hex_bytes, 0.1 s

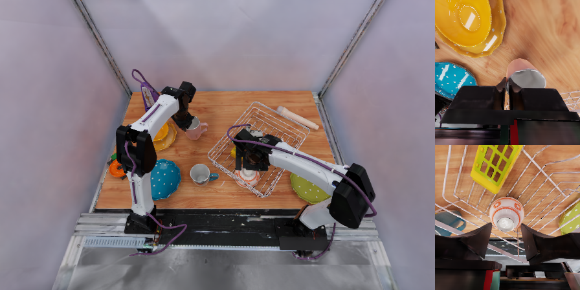R 120 751 331, 0 93 36, 100 2 -3, 74. L -168 737 529, -23 93 28, 75 -2 67, 6. Camera 855, -1 86 51, 100 2 0

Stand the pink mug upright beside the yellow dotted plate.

8068017FD80080080033A7F880181480A805803FFF
